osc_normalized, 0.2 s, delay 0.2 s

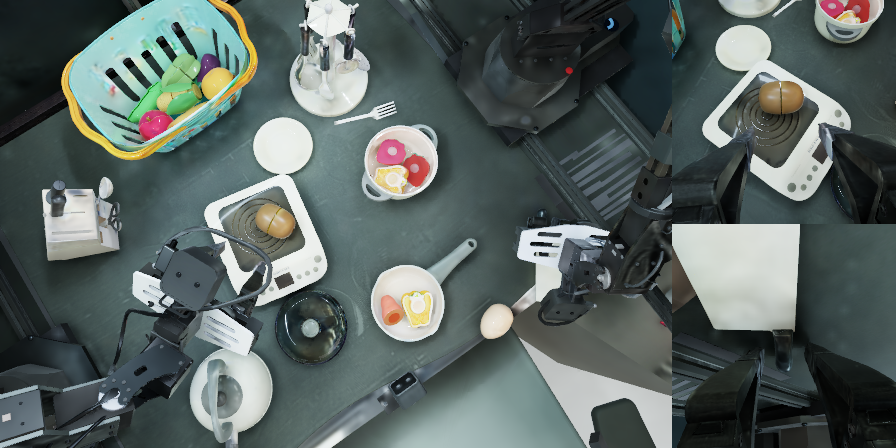R -229 -342 15, 33 -28 -90, 64 77 0, 30. L -12 84 149, 34 -68 -65, -89 -45 1, 50. Camera -123 13 716, 13 -10 -99, -58 -81 1

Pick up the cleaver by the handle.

[0.000, 0.000, 0.000, -0.002, 0.001, -0.004, 1.00, 0.000, 0.000, 0.000, 0.000, 0.000, 0.000, -0.61]
